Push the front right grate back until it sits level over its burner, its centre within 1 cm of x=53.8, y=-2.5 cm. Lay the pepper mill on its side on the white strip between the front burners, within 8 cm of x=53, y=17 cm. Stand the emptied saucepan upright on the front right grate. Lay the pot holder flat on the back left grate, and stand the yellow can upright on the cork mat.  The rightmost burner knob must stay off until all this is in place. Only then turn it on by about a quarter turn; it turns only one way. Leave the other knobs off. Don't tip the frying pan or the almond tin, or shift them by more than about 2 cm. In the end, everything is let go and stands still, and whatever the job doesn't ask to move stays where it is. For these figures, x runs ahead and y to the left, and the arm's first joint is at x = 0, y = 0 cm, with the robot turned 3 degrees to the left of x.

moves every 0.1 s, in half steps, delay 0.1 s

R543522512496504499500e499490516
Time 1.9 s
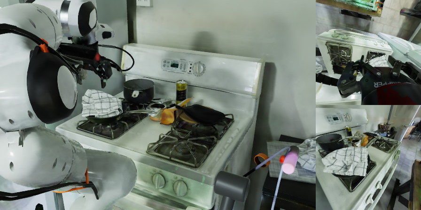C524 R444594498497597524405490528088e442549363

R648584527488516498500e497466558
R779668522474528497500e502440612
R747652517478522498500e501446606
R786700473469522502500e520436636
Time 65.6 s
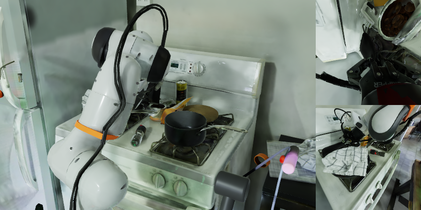C524 R473648596490564576490576435031e484555455

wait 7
R501488486
R503476470
R506464454
R506454444
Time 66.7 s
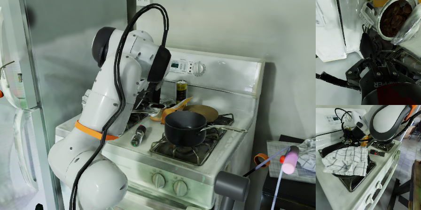C524 R473647595490564576489576435035e484554453

R506434444498500500514
R503416450498500500514
R499394461496500499531
R499380471496500497522
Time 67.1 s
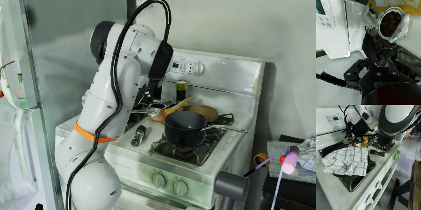C524 R474637589489563577488576437048e485549444

R498388479496500497532
R499404484496500497524
R500440490496500497515
R503466494496500499506
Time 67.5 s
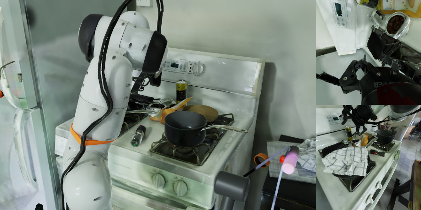C524 R474622586489563577489576436077e481543435

R502480498
R502484502
R502484502
R499482504
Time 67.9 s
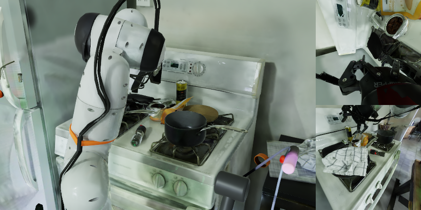C524 R474620585489564576490575435080e479542433

R499484504
R501484504
R501488504
R501492504
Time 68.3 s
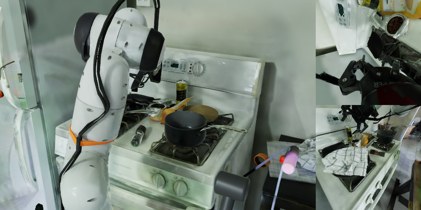C524 R474619585489564576490575435080e479542433

R502496502
hold
hold
hold
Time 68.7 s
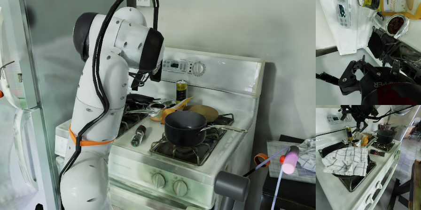C524 R474618586490564576489575435080e479542432

hold
R500502502e498500502
R503502505499504504500e499502504
R509502508499508508500e501502506
R518502511498514512500e502504511
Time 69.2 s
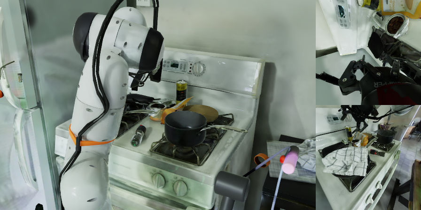C524 R475618586489564576487575435080e479542433

R527504517494520519500e506506513
R533506520493524525500e507508518
R538508523493528529500e510510522
R544510526492534533500e512514525
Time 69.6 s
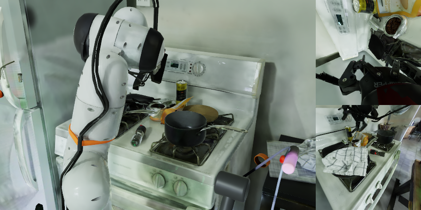C524 R479618587491565575474571435080e479542434

R548516529491538537500e513516529
R551520532489540541500e514518533
R555526532488544543500e516520537
R557530535488546543500e517524540
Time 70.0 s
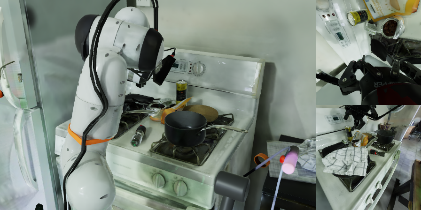C524 R487618590494567574449562440080e478543437

R561536535488548543500e518526544
R561542535488550543500e520528548
R563546536488552543500e517530550
R565548536489552541500e515532553
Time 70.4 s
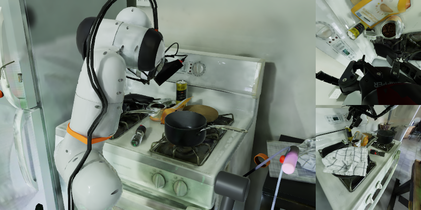C524 R497619594499570571423545455080e478545440

R565548536489552539500e510532555
R563548536491552537500e508534554
R561546535492552533500e504534554
R559546533492552531500e502534553
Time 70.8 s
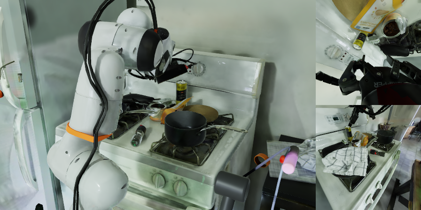C524 R507619597505573569406526479080e477547445

R555544530493550527500e499532553
R553542530494548523500e497532552
R550538529494546521500e495532550
R546536529495542517500e493532550
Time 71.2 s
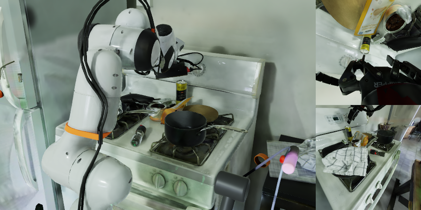C524 R516618599512574566401511505080e476548448

R540536528496538513500e493530548
R536536525496534511500e494530546
R530538524495530507500e494528542
R527540521495524505500e495528540
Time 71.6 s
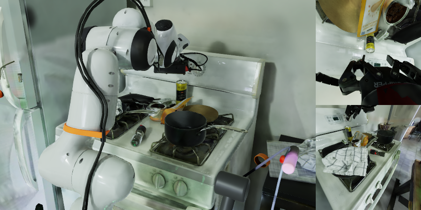C524 R522615601518575564403501526080e474550451

R521542520495518503500e497526538
R515548517494512501500e500524535
R509552516492506499500e502524531
R505556515492502497500
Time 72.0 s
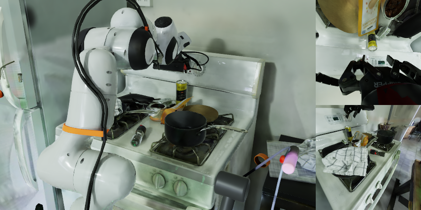C524 R524612602521575563407496536080e473550452

R506558513493500495500
R506558513491498494500
R506558511491498494500
R504552513493498495500
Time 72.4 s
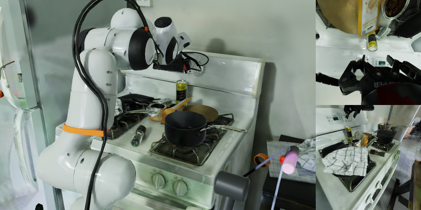C524 R525614602522576561407497536080e473551453

R502534511
R501516506
R501498504
R502490500
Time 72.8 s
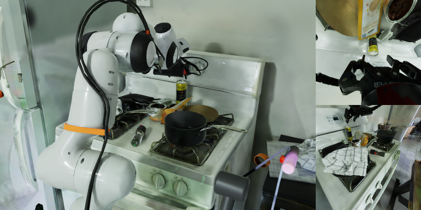C524 R525621604523577559407500536080e473553457

R500490498
R499496496
R497498493
R497500493
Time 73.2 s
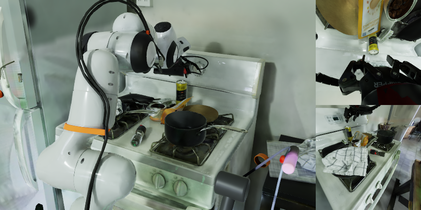C524 R525620604523577560407500536080e473553457

R497500493
R497500493
R497502493
R497502493
R497502493
R497500493
R499500494
R499498496
hold
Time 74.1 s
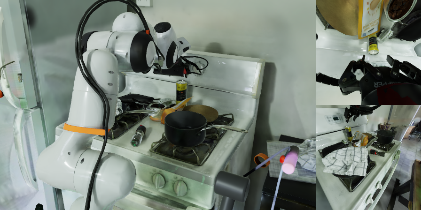C524 R525620604523577560407500536080e473553456

hold
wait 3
R507522518
R512542533
R519564550
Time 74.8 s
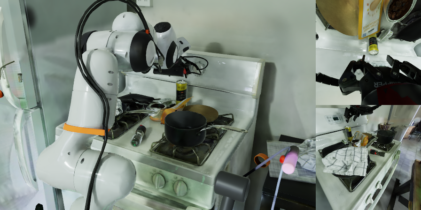C524 R525620603523577559407500536080e473553457

R527578566
R529574574
R531566577
R527552572
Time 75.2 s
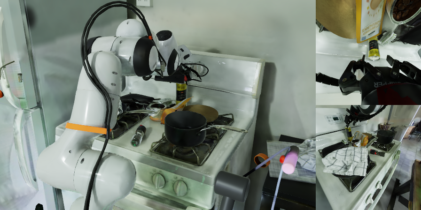C524 R526630608523578558407500536080e475558462

R525542565
R523536561
R522534559
R517526550504500501492
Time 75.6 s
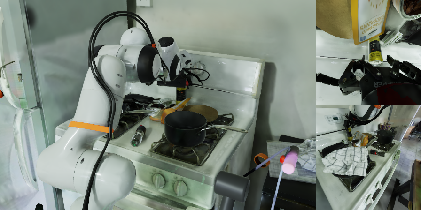C524 R529637613523578559407501536080e477565468

R513516541504500503492
R508508532504500503494
R507502526
R506502521
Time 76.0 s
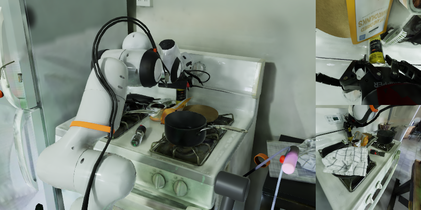C524 R530639616524577559407501536072e478569470

R504504521
R505504519
R503502515
R502498509
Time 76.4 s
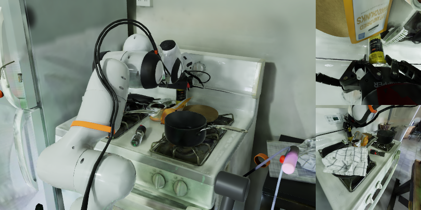C524 R531640618523577560407500536072e478571471

R499496504
R498496498498498500491
R497496493498498500491
R498498491498498500485
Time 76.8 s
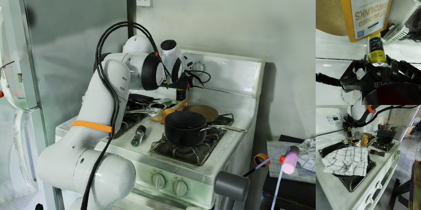C524 R531640619523577560407499537067e479572472

R498500489498498500493
R496500489498500500460
R496500489500500498460
R496500489500500498460
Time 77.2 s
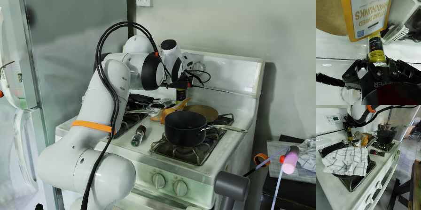C524 R531640619522577560407499536057e479572472

R496500489500500498460
R494492487503500496490
R493484482507500495490
R491470482509500496490
R491456482511500494490
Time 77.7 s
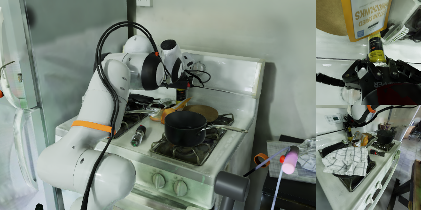C524 R531640619523576560407499536056e479572472

R491436480509500496490
R492418478507500495490
R492398478505500497490
R492386478
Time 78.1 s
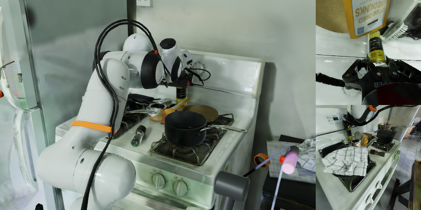C524 R531635619523575563407499536056e478570471

R492380478
R491382480
R493392482
R493402484
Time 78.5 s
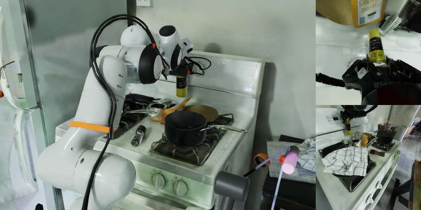C524 R530621618523574563407498536056e477565467

R494432487
R494456489
R496474491
R496482491
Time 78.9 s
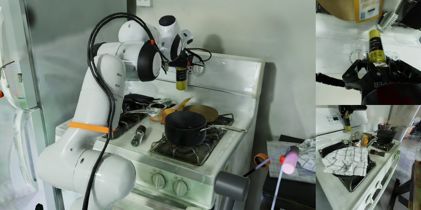C524 R530612618523574563407498536056e477563466

R495482493
R495482493
R498484491
R499490492
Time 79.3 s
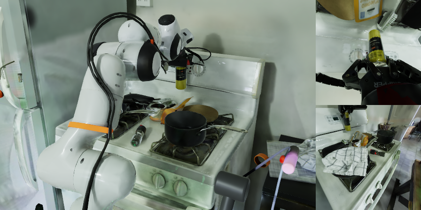C524 R529611618523574564407499536056e476562465

R502498490
R502506490
R501508492
R501506496
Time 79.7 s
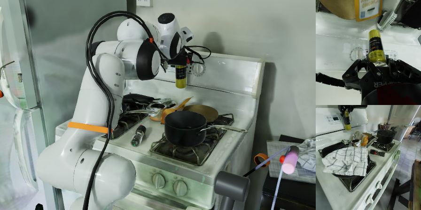C524 R529610617524574564407499536056e476562465

hold
hold
R502496502
R502496502
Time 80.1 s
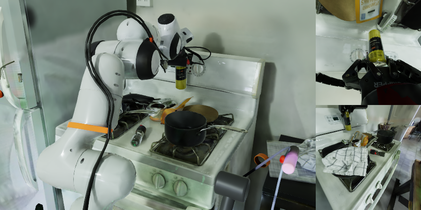C524 R529611616524574563407499536056e476561464

hold
hold
hold
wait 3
R515502476498504502490
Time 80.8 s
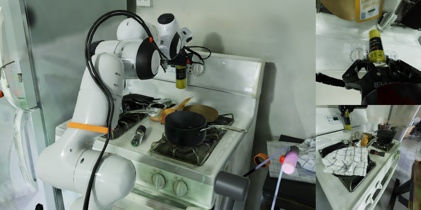C524 R529610616524574563407499536056e476561464

R530502449498506502490
R527500450498506502490
R533496433498508502490
R532496423497508504490
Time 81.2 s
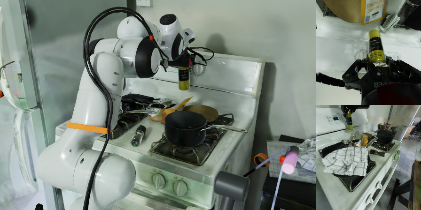C524 R533611612526574562408500538056e476559462

R537496411497508504490
R528498424497508504490
R529498420497508504490
R527498418497508504490
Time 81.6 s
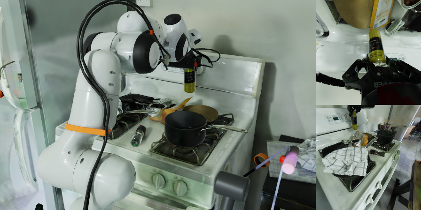C524 R540610602528575560409501542056e476553456

R532498412497508504490
R525498427497506504490
R525510427497506504490
R525522427499506504490
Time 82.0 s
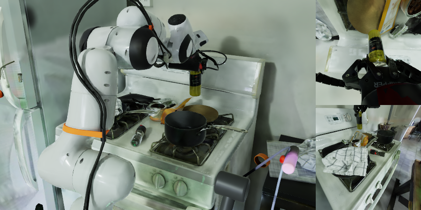C524 R546610591531576557411501546056e475549449

R525528431
R518542446
R509548463
R500548478
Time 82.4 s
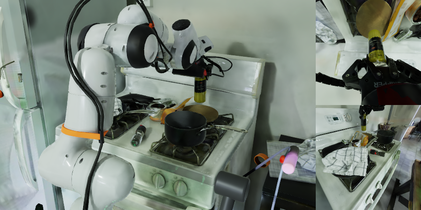C524 R550615582532576556413501549056e475546445

R496536489
R497530495
R498522500
R500520502
